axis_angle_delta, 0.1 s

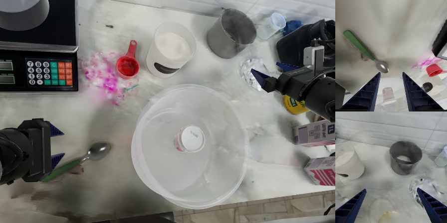R 434 -309 204, 77 24 -60, 29 -96 -1, 103. L 246 247 93, 23 -37 -90, 97 5 23, 46. Camera 152 196 708, 26 -33 -91, -8 -94 32

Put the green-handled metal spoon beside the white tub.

left position: -2.4 1.5 -0.7; rotation: -0.45 0.44 0.78 8.3; gripper: 4.6
